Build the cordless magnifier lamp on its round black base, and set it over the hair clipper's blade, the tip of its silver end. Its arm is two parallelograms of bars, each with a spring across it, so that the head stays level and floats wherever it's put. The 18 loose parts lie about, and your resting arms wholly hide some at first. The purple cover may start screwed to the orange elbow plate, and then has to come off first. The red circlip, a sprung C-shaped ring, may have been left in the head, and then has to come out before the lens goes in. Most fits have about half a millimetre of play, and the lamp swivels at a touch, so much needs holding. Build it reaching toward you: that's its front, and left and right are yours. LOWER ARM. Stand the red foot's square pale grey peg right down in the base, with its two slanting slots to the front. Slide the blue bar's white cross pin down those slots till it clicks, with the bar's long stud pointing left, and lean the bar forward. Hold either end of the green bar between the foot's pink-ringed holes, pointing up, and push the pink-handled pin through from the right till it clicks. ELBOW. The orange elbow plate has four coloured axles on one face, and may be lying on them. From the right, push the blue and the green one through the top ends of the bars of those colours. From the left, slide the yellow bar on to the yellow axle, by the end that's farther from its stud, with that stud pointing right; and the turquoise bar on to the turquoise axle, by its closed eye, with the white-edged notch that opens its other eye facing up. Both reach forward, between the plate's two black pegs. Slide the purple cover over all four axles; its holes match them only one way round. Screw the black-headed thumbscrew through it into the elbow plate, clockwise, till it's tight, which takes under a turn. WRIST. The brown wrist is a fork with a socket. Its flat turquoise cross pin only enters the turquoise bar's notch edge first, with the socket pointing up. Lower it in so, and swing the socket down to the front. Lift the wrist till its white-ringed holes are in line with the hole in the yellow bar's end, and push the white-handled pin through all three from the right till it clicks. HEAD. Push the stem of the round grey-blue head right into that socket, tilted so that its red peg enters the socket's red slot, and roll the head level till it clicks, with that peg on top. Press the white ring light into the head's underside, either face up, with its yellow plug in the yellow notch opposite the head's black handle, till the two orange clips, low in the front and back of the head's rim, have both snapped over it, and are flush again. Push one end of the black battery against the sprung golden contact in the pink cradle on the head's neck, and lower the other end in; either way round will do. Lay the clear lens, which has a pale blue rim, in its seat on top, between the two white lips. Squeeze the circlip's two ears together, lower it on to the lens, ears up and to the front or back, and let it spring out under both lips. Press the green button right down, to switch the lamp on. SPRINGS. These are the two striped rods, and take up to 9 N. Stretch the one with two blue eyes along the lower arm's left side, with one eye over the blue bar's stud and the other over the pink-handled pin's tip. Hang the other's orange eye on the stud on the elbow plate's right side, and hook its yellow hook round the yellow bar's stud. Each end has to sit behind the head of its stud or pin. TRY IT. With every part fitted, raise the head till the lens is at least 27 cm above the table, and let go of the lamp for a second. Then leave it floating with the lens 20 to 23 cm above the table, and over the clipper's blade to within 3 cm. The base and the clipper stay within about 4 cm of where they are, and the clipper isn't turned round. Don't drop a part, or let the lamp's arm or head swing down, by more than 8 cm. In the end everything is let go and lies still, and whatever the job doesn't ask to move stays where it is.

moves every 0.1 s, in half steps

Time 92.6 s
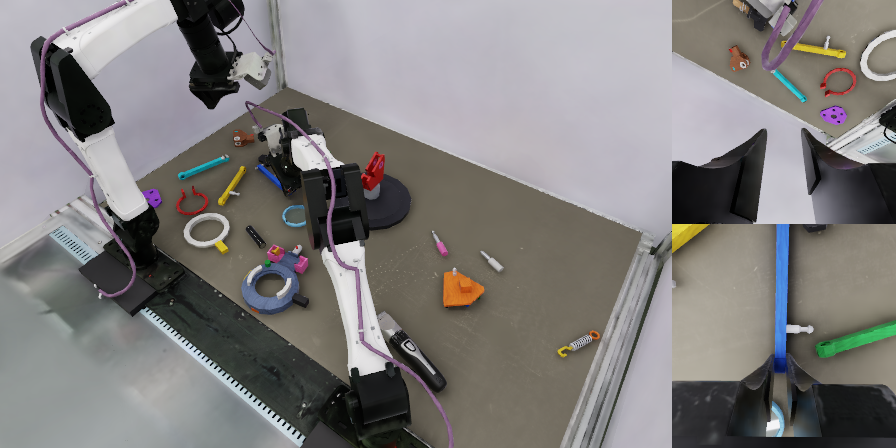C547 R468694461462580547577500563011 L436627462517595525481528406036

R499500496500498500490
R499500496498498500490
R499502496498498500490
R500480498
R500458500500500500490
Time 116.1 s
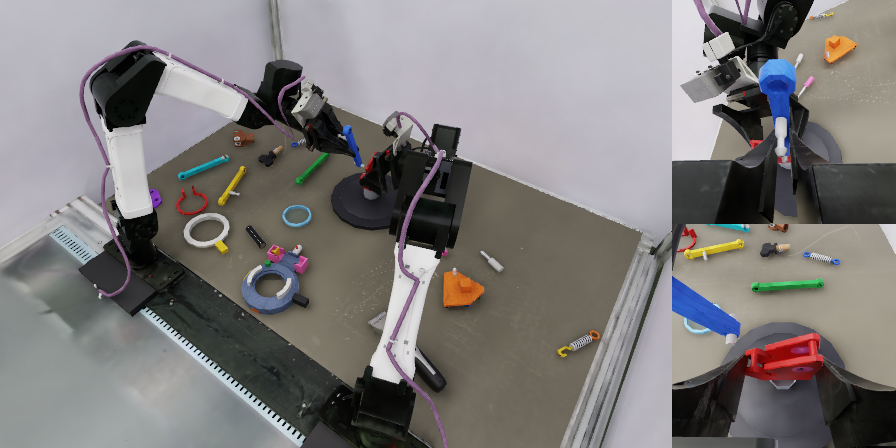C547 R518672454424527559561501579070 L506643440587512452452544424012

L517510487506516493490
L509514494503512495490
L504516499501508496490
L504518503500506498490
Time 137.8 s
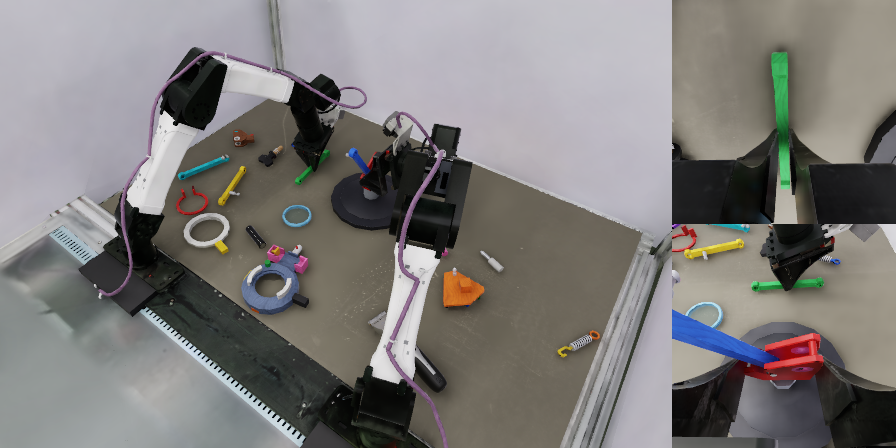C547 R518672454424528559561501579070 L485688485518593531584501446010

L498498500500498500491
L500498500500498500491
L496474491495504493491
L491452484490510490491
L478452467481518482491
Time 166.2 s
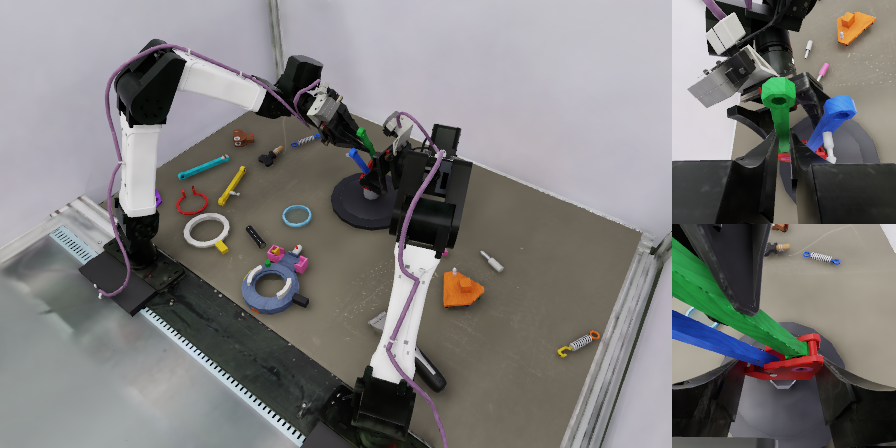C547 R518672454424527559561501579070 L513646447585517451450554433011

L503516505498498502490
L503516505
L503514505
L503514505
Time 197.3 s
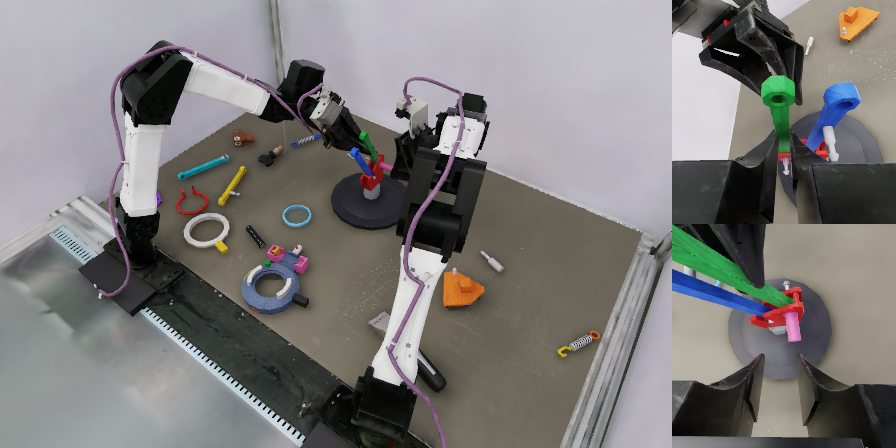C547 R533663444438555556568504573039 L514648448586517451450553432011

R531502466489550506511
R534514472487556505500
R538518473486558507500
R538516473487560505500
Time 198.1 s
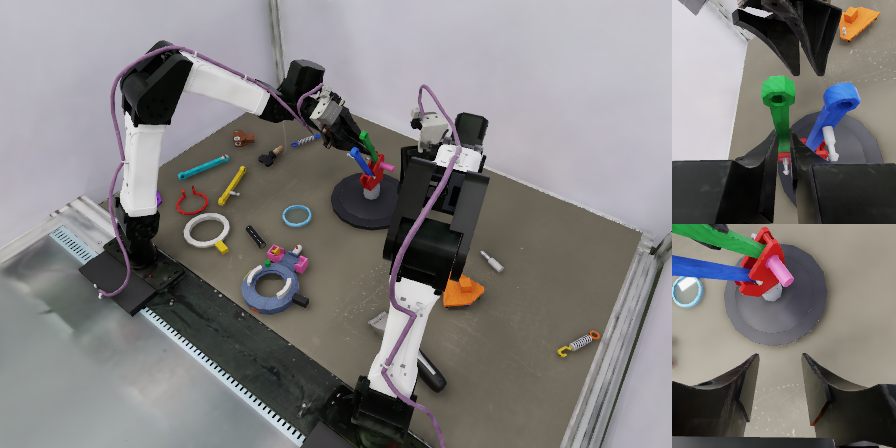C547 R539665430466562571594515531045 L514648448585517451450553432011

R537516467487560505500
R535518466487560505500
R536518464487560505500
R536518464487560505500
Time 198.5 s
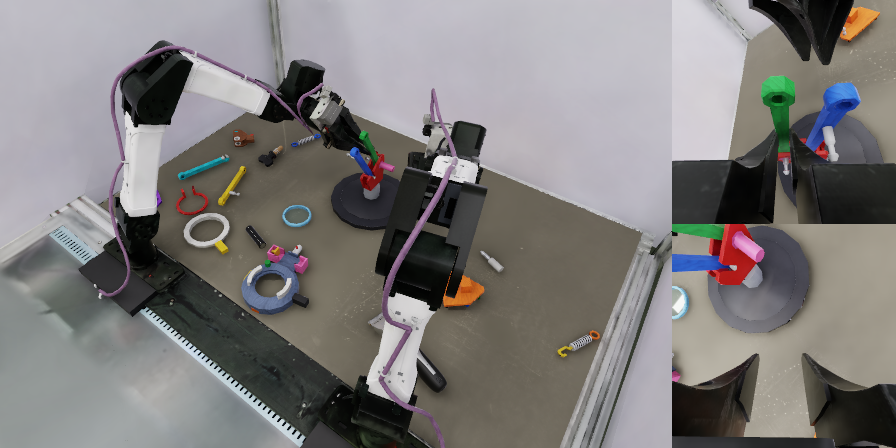C547 R542666423483567572598519505045 L514648448585517451450553432011

R538520463485562505500
R539522461485562505500
R537522457485562505500
R536524454485562505500
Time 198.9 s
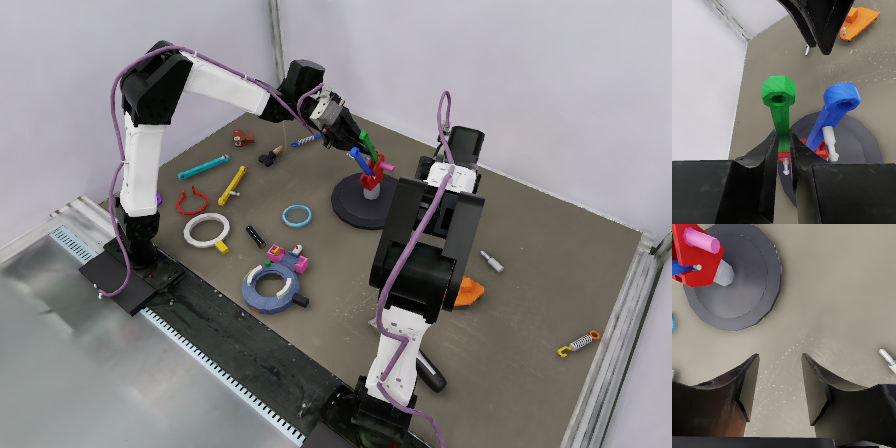C547 R547667417501572569596520478045 L514648448585517451450553432011

R535526450483562505500
R533528448480562506500
R532532443480560506500
R528534440478560508500
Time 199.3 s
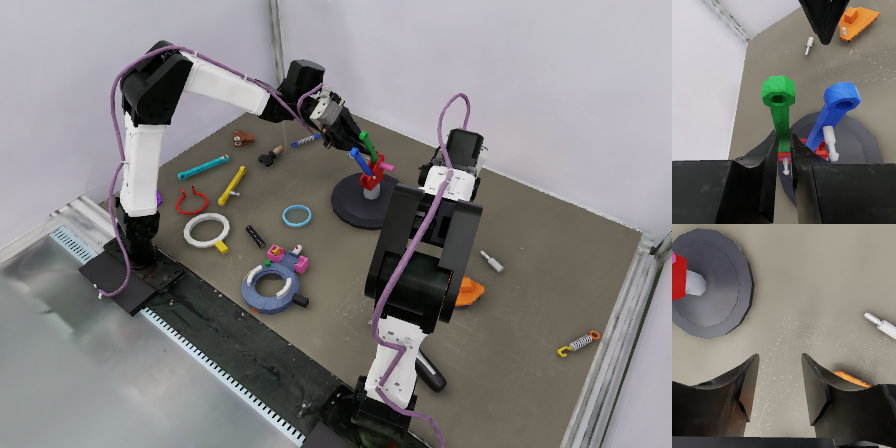C547 R551668411517576563586520453045 L514648448585517451450553432011

R529536437478562508500
R534534435478564508500
R534534435478564508500
R532534433476562505500
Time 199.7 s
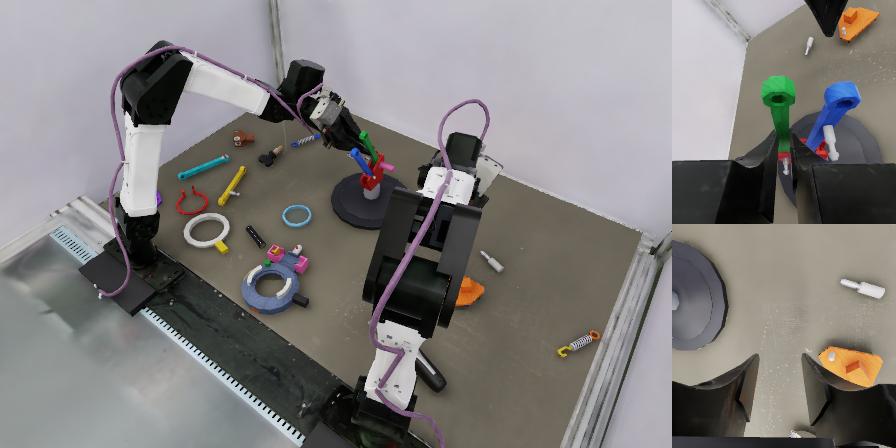C547 R553670404528582551571518432045 L514648448585517451450553432011

R528534432476562505500
R530530433476562505500
R532526433479562504500
R534524433479562504500
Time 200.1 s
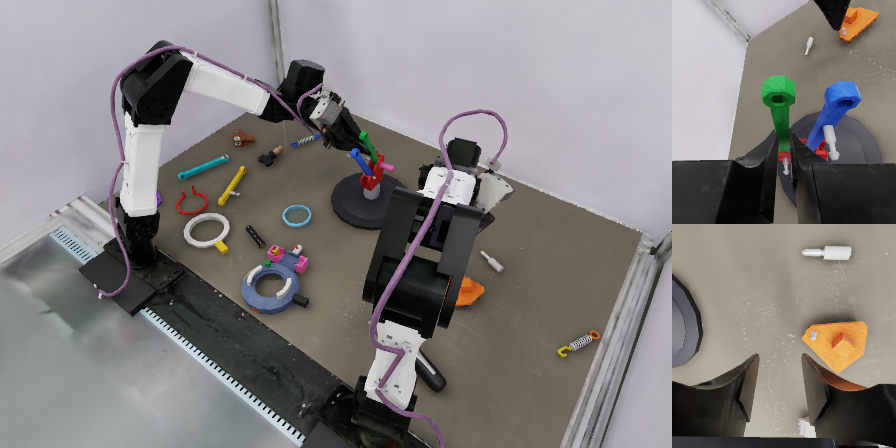C547 R555673396535587535551514415045 L514648448585517451450553432011

R537520436479564502500
R537518438479564502500
R536516444480560500500
R533522448477554502500
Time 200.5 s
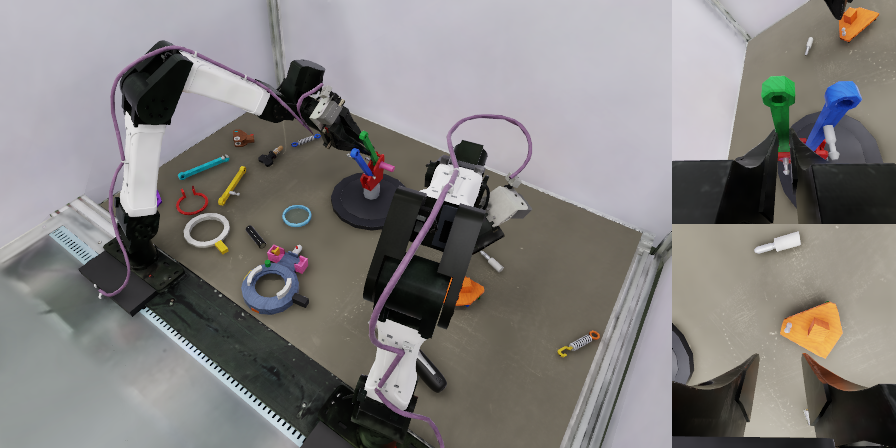C547 R558673389540589520527510404045 L514648448585517451450553432011

R528526451477546502500
R522524462480534500500
R519520465482530498500
R519518469484528497500
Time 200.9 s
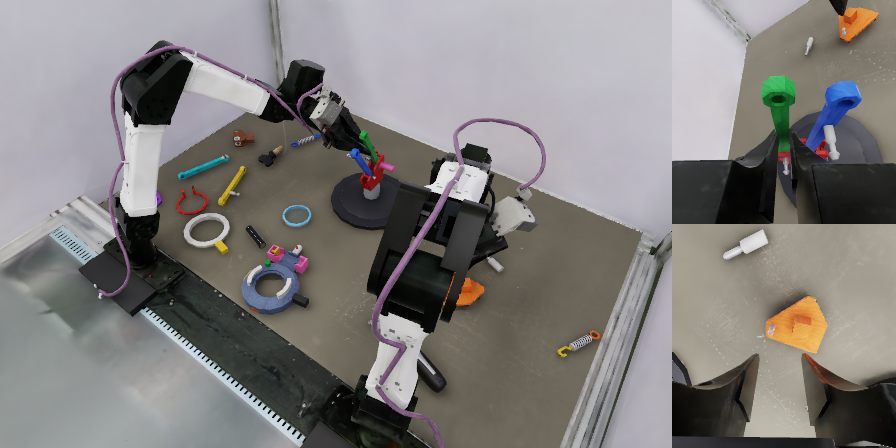C547 R559674385540591510513505401045 L514648448585517451450553432011

R521518468484528497500
R523520466482528498500
R523520466482528498500
R522518472484524497500
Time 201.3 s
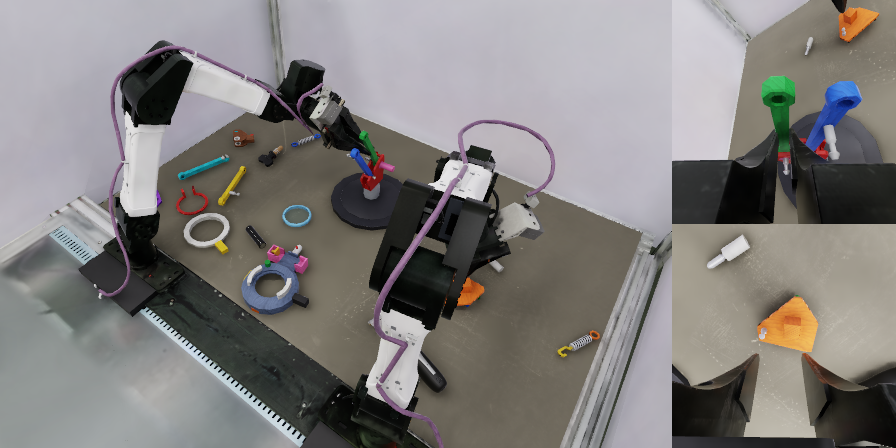C547 R561675382540592503502503400045 L514648448585517451450553432011

R517516477484516497500
R514514480487512495500
R516514483487508495500
R515514485487508495500
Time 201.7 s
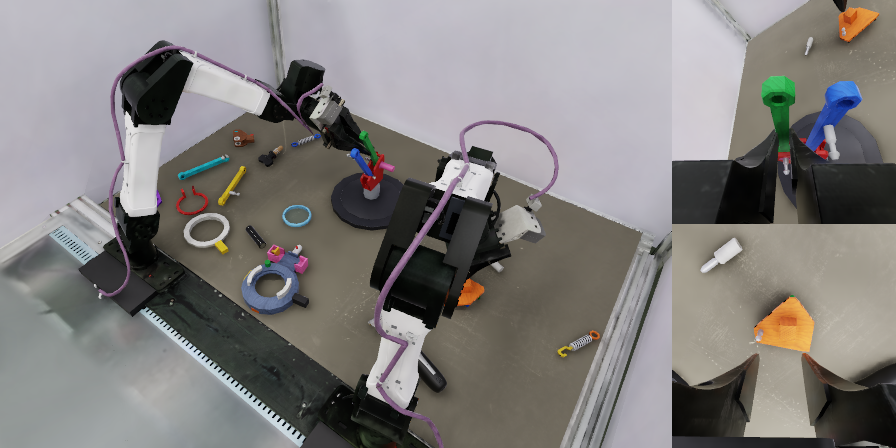C547 R561675382540592501500502400045 L514648448585517451450553432011

R515514485487508495500
R513514486489506496500
R508508489493504496500
R506502493
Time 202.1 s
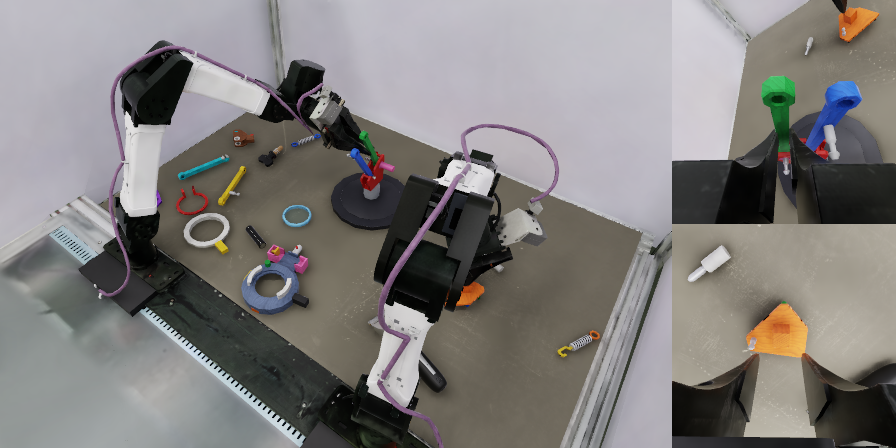C547 R562676380541591496497497400045 L514648448585517451450553432011

hold
hold
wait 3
R502518502
R504532503
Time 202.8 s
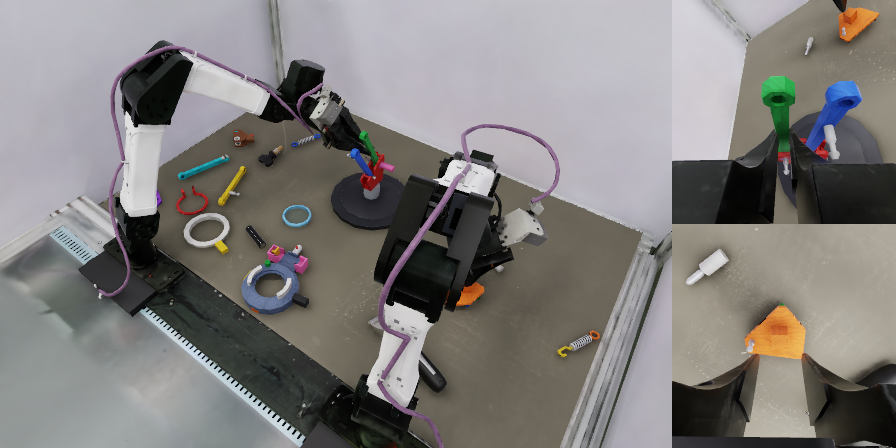C547 R563677380542591495496496400045 L514648448585517451450553432011

R505542503
R506548501
R500540498
R500534498
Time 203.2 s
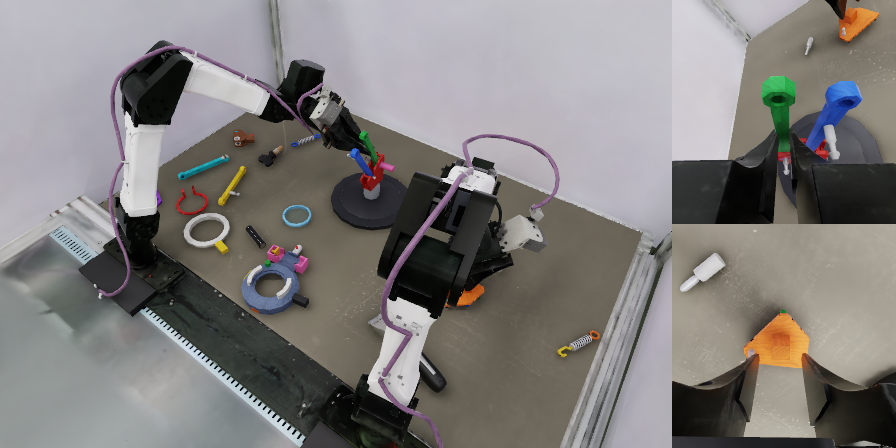C547 R564681380542591495495496400045 L514648448585517451450553432011

R500532500
R498534498
R497532495
R497532495
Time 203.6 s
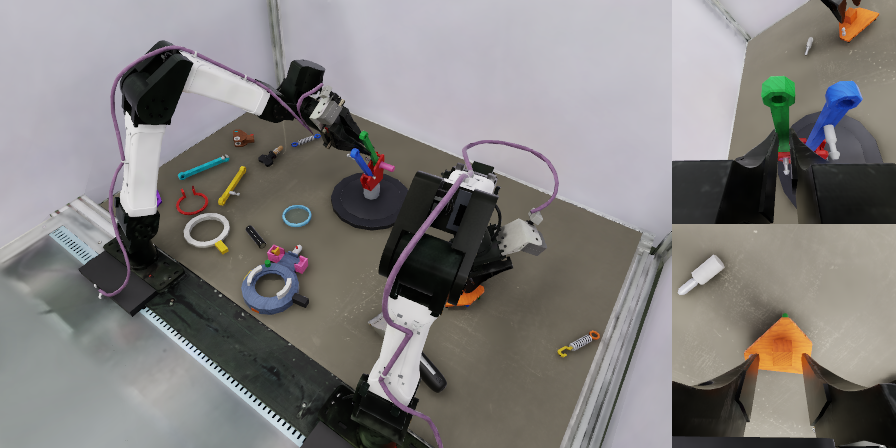C547 R565683381542590495495497400045 L514648448585517451450553432011

R497532495
R499532496
R495528495
R495522495
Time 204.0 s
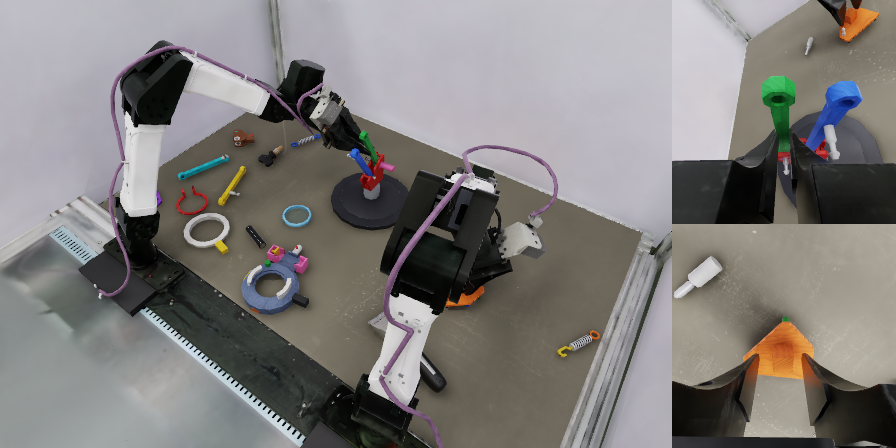C547 R565685381543590495494497400045 L514648448585517451450553432011

R495518495
R493516494
R493516493
R493514494
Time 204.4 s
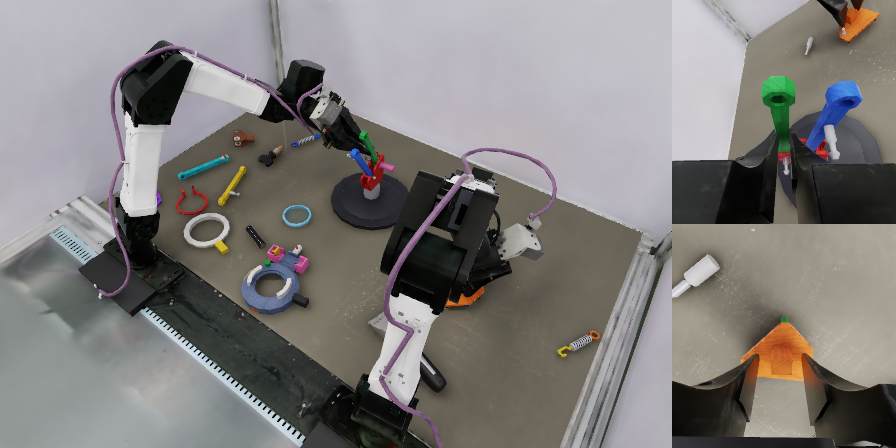C547 R565686380542590495495497400045 L514648448585517451450553432011

R494508499
R496504501
R498502502
R496502501
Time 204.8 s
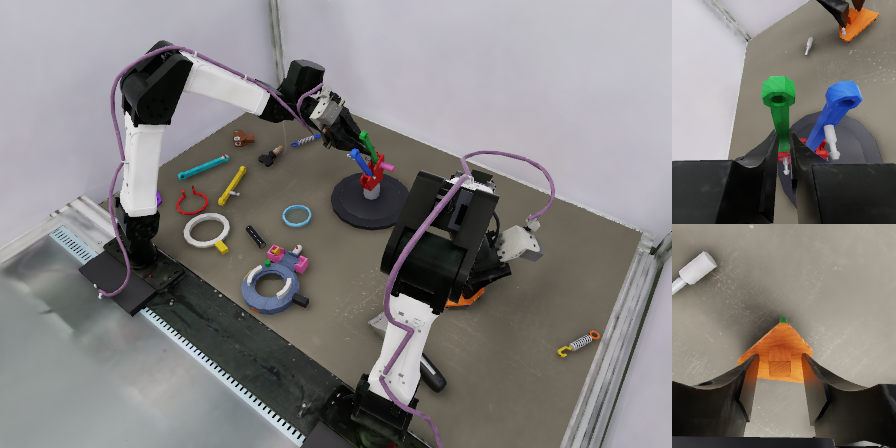C547 R565687380542591495496496400045 L514648448585517451450553432011

hold
hold
hold
hold
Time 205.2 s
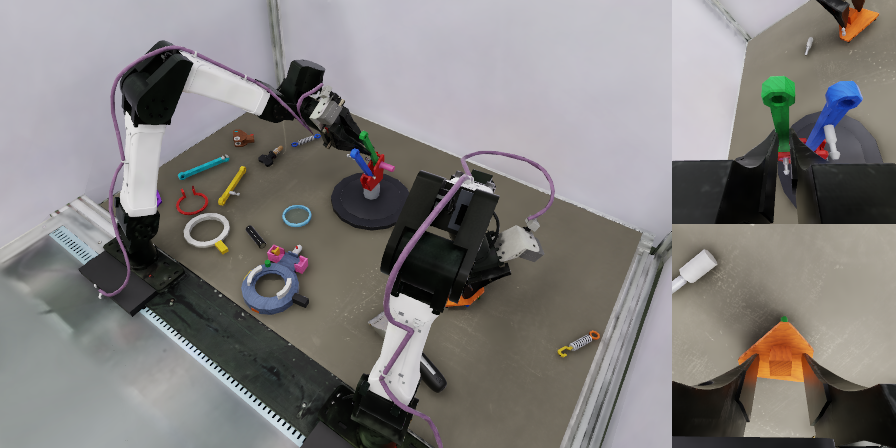C547 R565687380542591495497497400045 L514648448585517451450553432011

R500500500500502500460 L498502498505500497490
R500500500500502500460 L497502495507500493490
R500500500500502500467 L497502495507500495490
R500500500500502500480 L499500496505500497490
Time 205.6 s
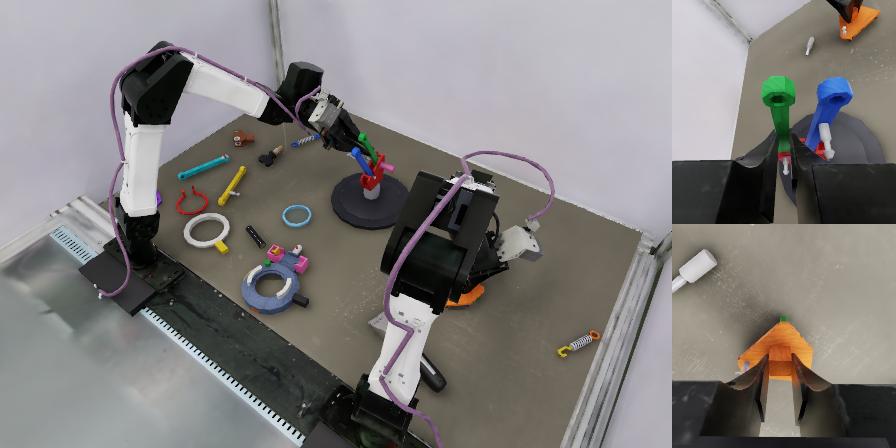C547 R565687380542591495497497400021 L513649447586516451451556433011

R500500500500502500480
R500500500500502500480
hold
hold
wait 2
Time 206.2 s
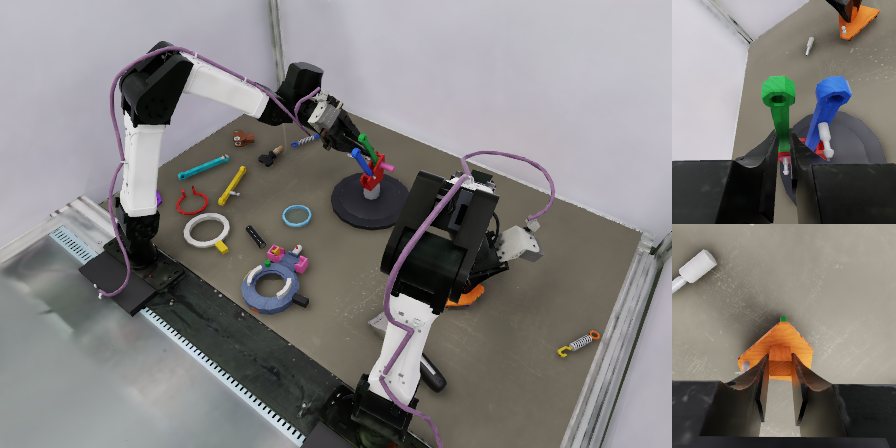C547 R565687380542591495496497400021 L513649447585516451451556434011

hold
hold
hold
R495460505504496503490
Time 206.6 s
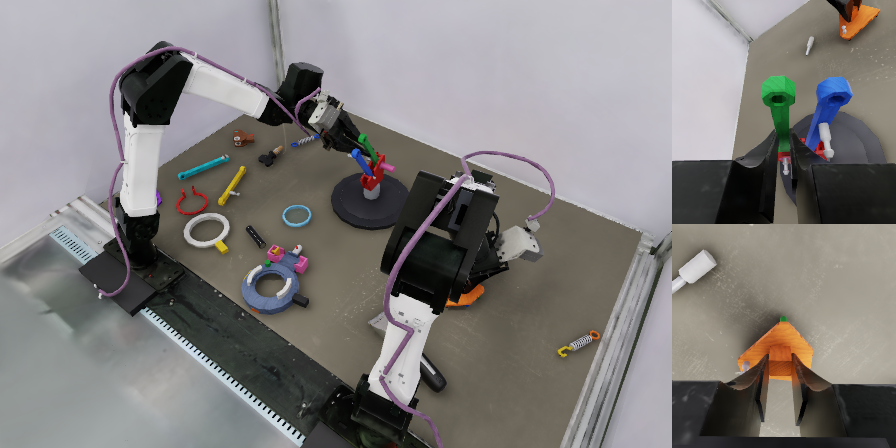C547 R565687380542591495496497400021 L513649447586517451451557434011

R492420511509494506490
R481408523520486512490
R478400540534480515490
R470412547543474519490
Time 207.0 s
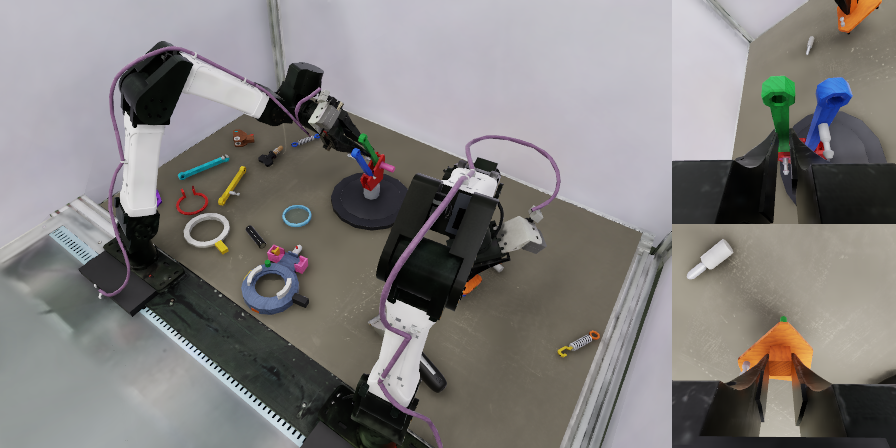C547 R562680382536593503499503400021 L514649447586517451451557434011

R465426550544470523490
R462434556546466524490
R461434561550464524490
R462432568554464523490
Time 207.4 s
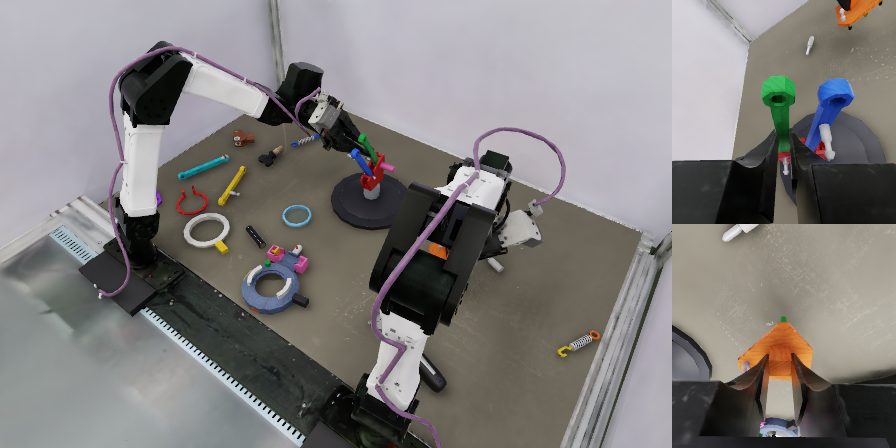C547 R556674387521596521508520402021 L513649447586517451451557434011

R464430568557464522490
R462430566557464520490
R460432565557464520490
R459432563557464520490
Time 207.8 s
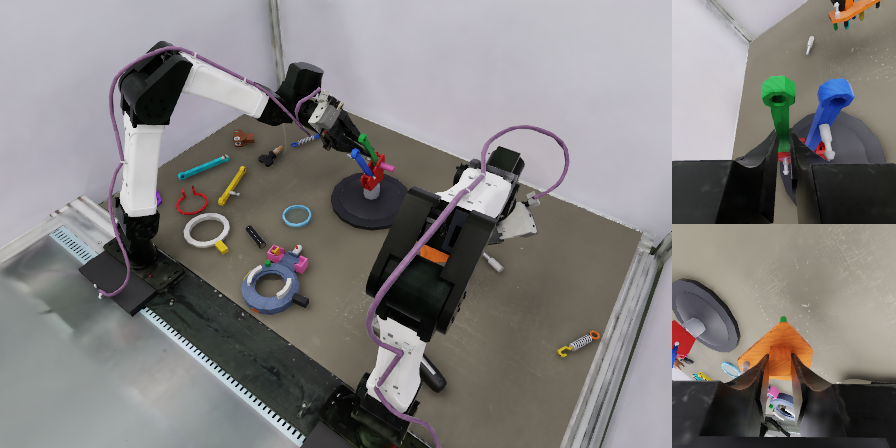C547 R552669394505591542514541410021 L513649447586517451451557434011

R459432561557464520490
R459430561559464520490
R457428559560462518490
R456428558560462518490
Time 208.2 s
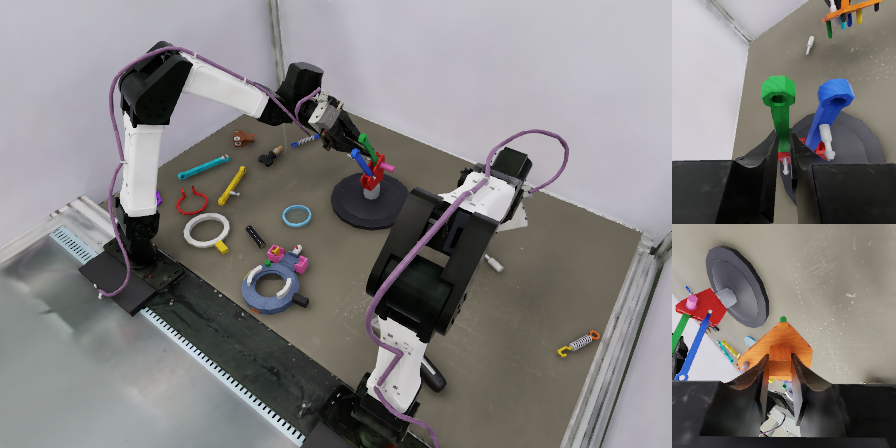C547 R545663402486578560517562423021 L513649447586517451451557434011

R456428558562462519490
R454428558561462521490
R452432558561462521490
R452434556559462522490
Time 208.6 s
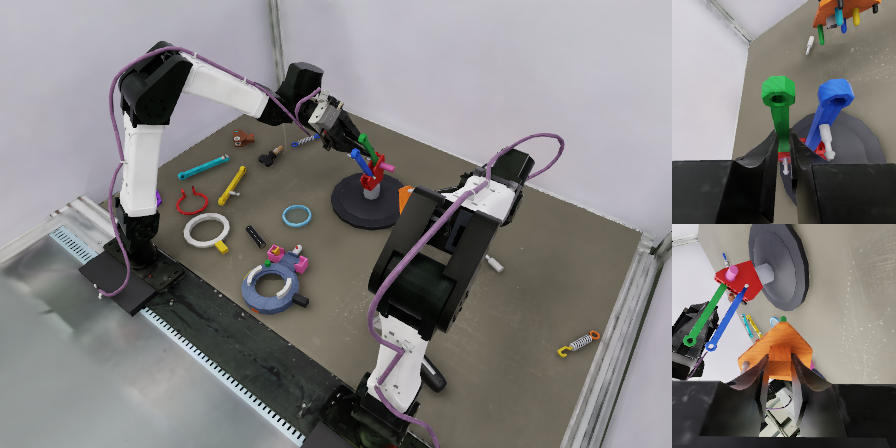C547 R540657409470562573518579441021 L513649447586517451451556434011

R452434554558464524490
R452430554560464524490
R453426550560464524490
R447424548561464523490
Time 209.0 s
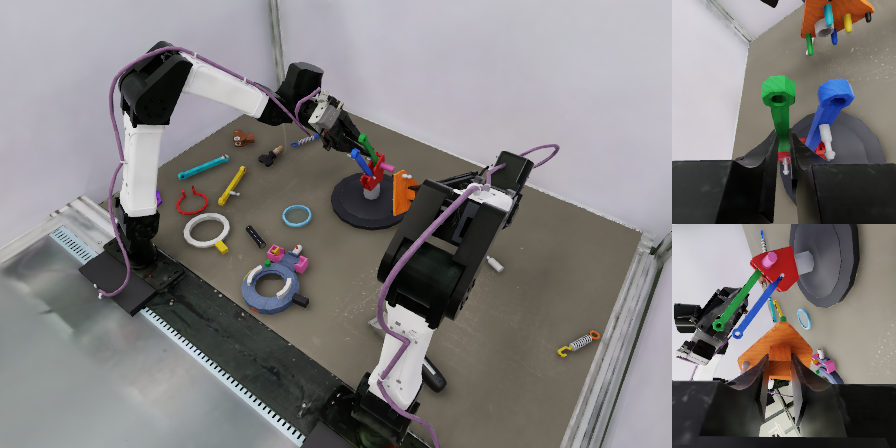C547 R536653417455541579511591459021 L513649447586517451451556434011

R446420546563462523490
R444418544563462523490
R445418540563460521490
R447424530554466513490
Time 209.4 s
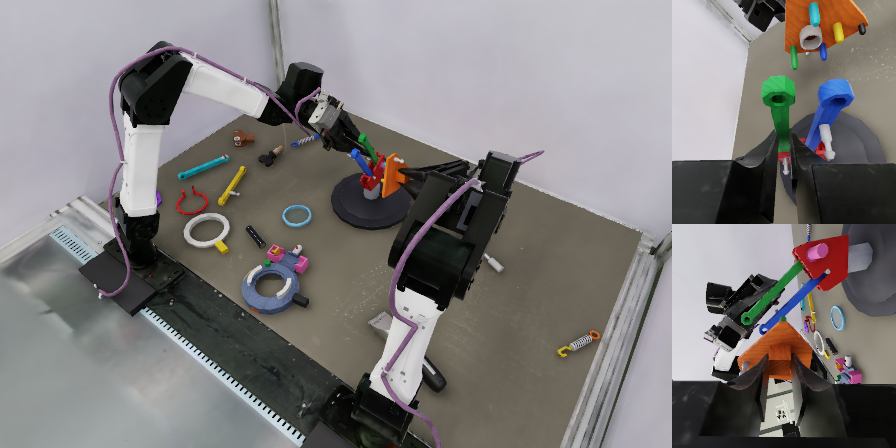C547 R530648425442518580500598479021 L513649447586517451451556434011

R449432518545472507490
R455438509538480502490
R462448505531484498490
R469460504525486497490
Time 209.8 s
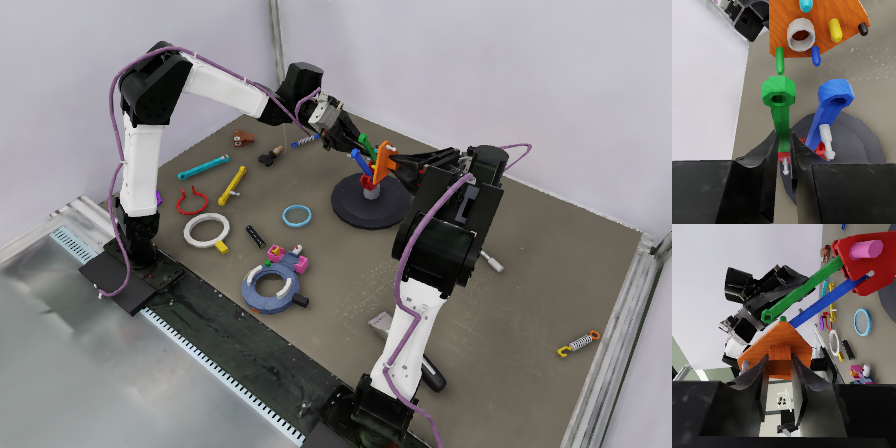C547 R526643427438508578498599488021 L513649447586517451451556434011

R469470502521488496490
R471472502521488496490
R471472504521488496490
R475474501520490494490
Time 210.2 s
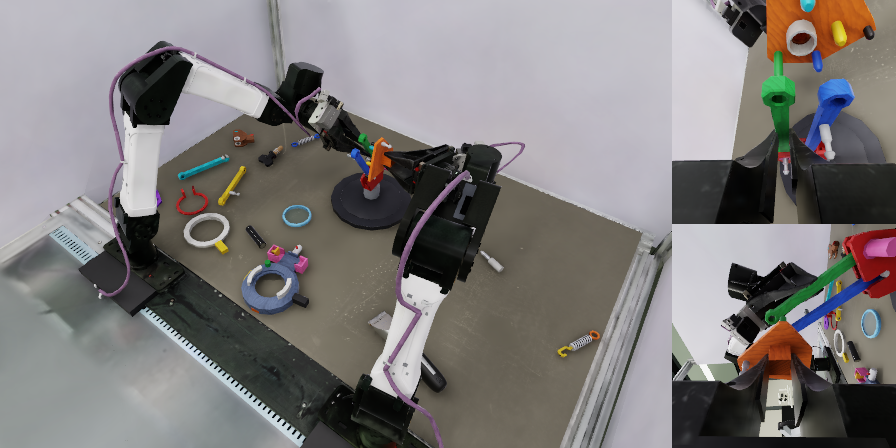C547 R524643429436504577496599491021 L513649447586517451451556434011

R480474498518492493490
R485472495518492491490
R487474495518494491490
R487476495516494491490
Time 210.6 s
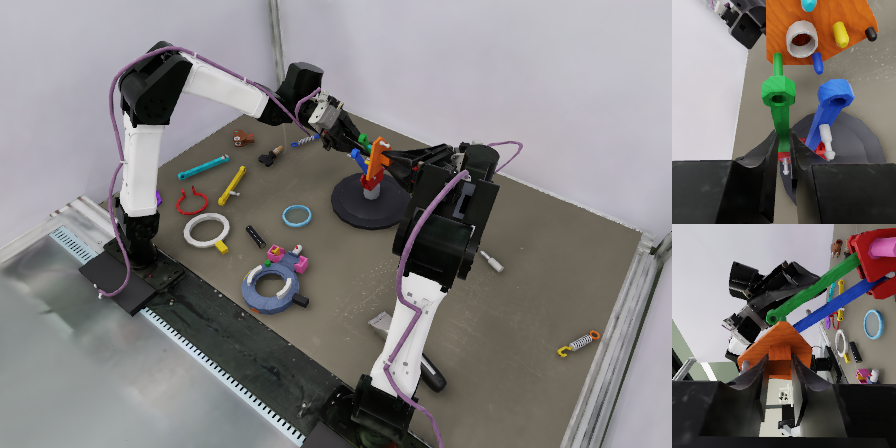C547 R523642429435503576495600492021 L513649447586517451451556434011

R487478495516494491490
R489480496514494493490
R491484496511496494490
R496488497507498495490
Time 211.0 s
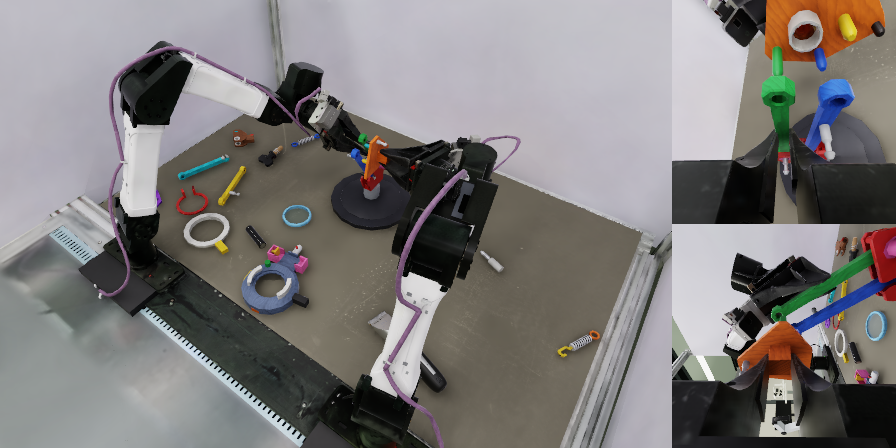C547 R522641428434501575498600497021 L513649447586517451451556433011

R498490498
R500494500
R500494500
R502494500
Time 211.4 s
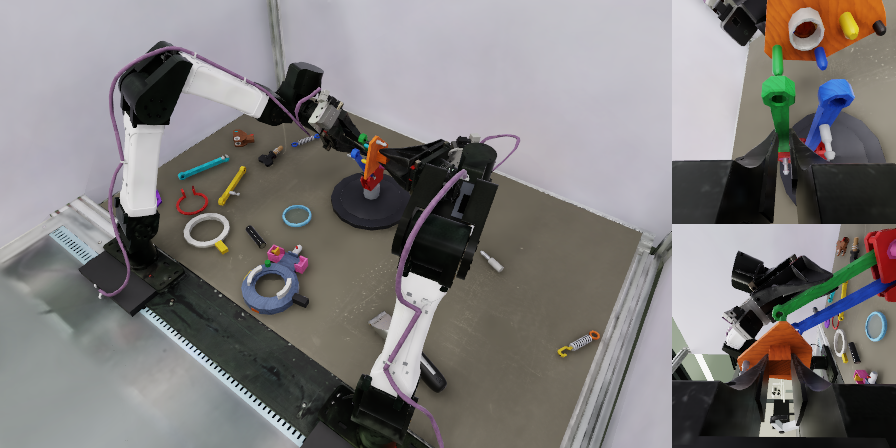C547 R522640428433501575499600498021 L513649447586517451451556433011

R500494500
R502494500
R500494500
R500494500
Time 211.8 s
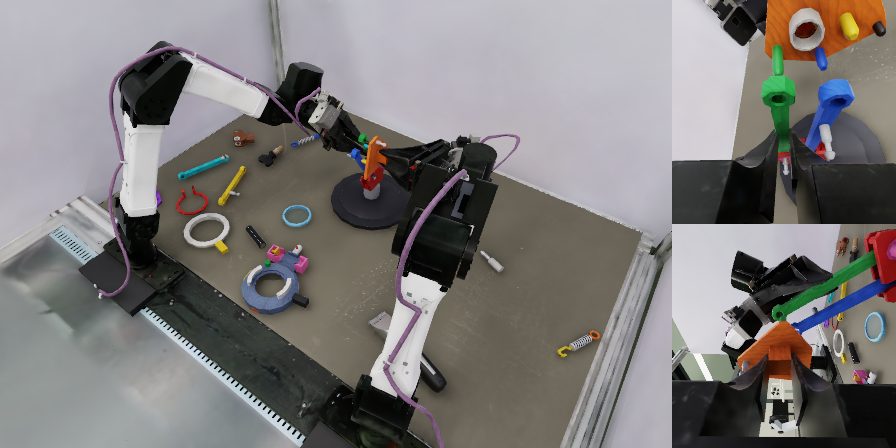C547 R522640428433501575499600498021 L513649447586517451451556433011

R502494500
R502496500
hold
hold
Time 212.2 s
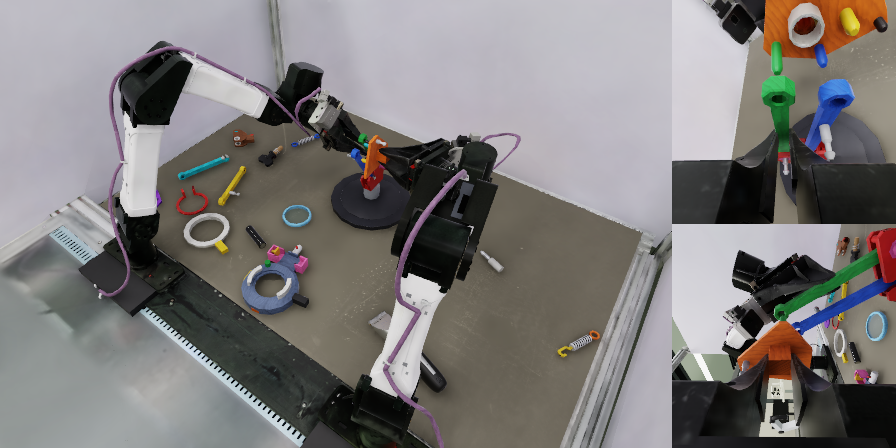C547 R521640428433501575499600498021 L513649447586517451451556433011

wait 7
R496498501
R489498504502502498490
R483496505
R481496504503504496490
R483498503
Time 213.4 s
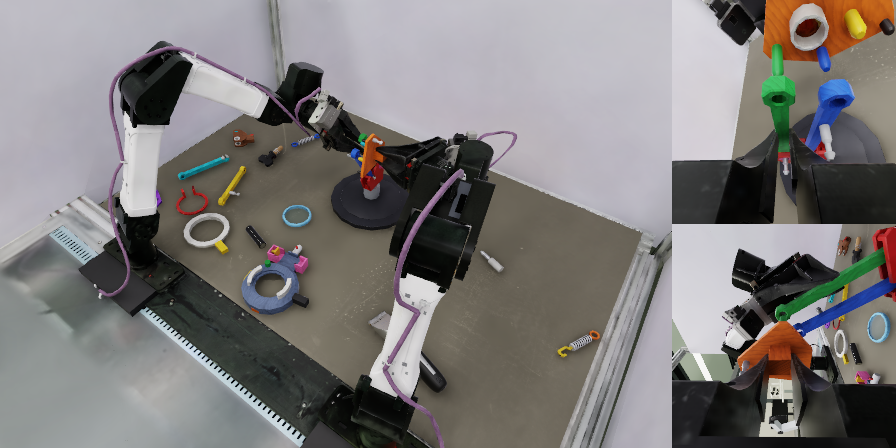C547 R519639429433500575500600500021 L513649447586517451451556433011

R492500500
R496506499
R498512500
R498512500
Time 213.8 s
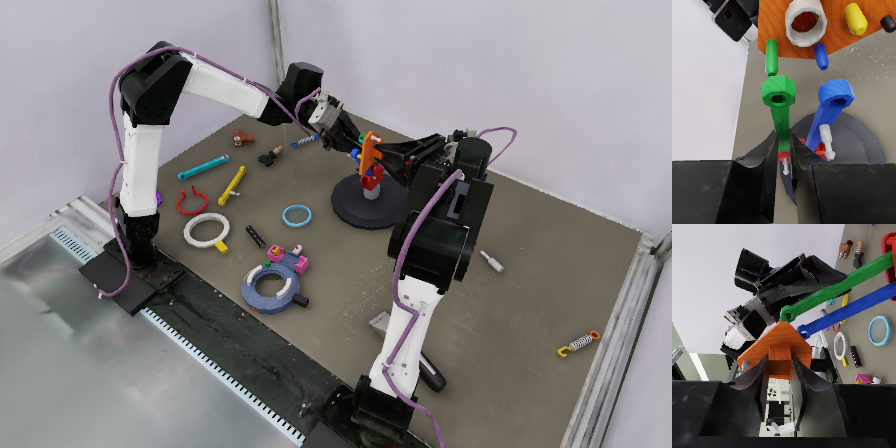C547 R519638429434500575501600501021 L513649447586517451451556433011

R498512498
R496512497
R496512497
R496510497
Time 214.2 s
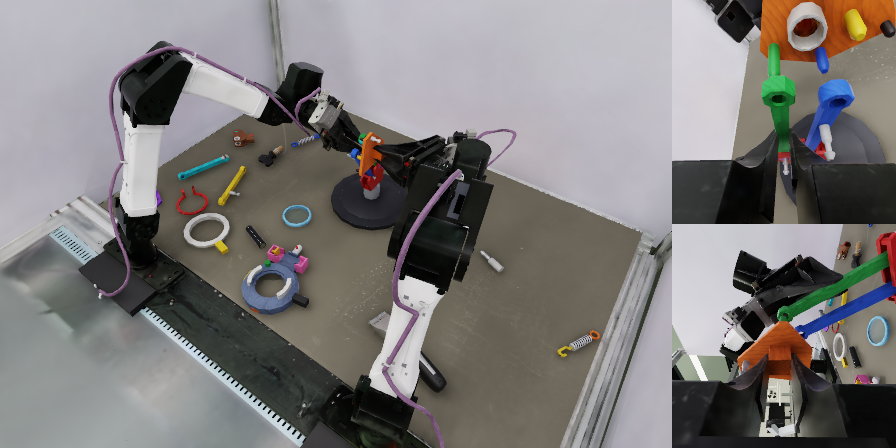C547 R519639429435501576501600500021 L513649447586517451451556433011

R496506497
hold
hold
hold
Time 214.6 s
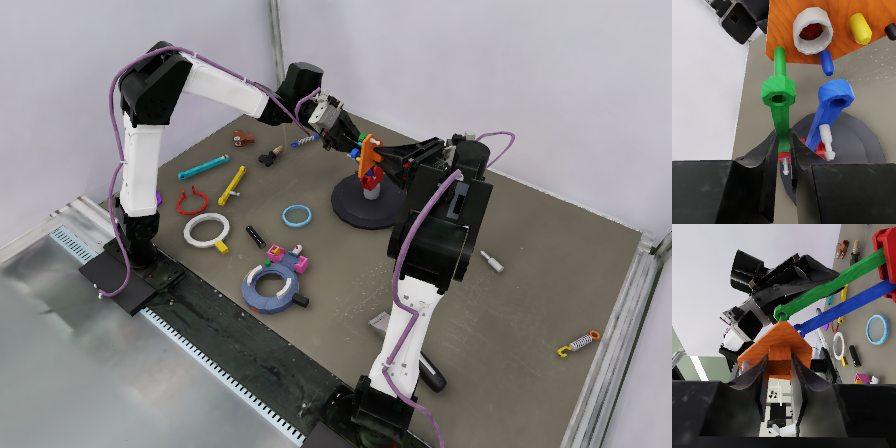C547 R519640429435501576501600499021 L513649447586517451451556433011

hold
hold
L500500498
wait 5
R498500502
R495500503
R493500505
R493500507
R494500509
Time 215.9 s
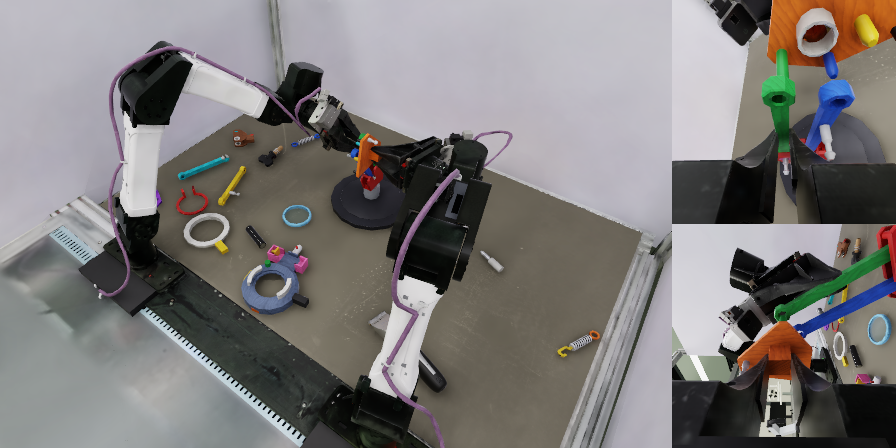C547 R518639429434501575501600499021 L513649447586517451451556433011

R494500509
R494500507
R497500505
R497500504
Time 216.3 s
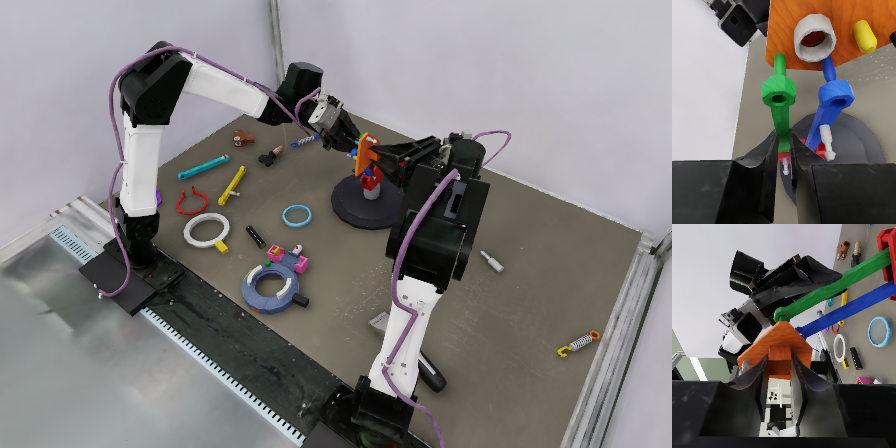C547 R517639430435501576501600499021 L513649447586517451451556433011

hold
hold
hold
hold
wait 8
